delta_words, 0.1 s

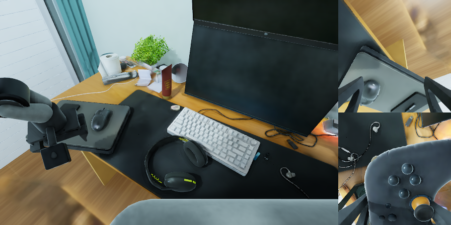R 526 189 228, -8 99 12, 70 -3 72, 58. L -269 377 267, -4 99 12, -89 1 -45, 76. Base. Camera 533, 0 70 72, 100 0 0

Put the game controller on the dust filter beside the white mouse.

R right 12 up 44 away 5 tipaway 0 close 41 L tipaway 0 B500500500
